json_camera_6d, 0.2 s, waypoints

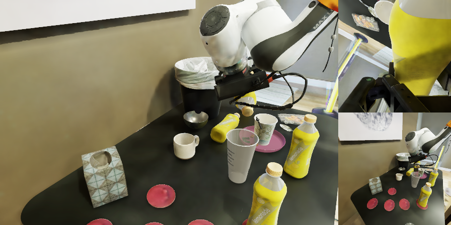R 251 -93 743, 46 29 84, -89 24 40, 60. Camera 564, -5 -89 -46
{"arm": {"position": [0.251, -0.093, 0.743], "rotation": [0.083, 0.926, -0.369, -0.885, 0.238, 0.399], "gripper": 0.060}}

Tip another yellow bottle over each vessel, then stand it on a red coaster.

{"arm": {"position": [0.244, -0.083, 0.727], "rotation": [0.107, 0.987, -0.116, -0.867, 0.150, 0.476], "gripper": 0.021}}
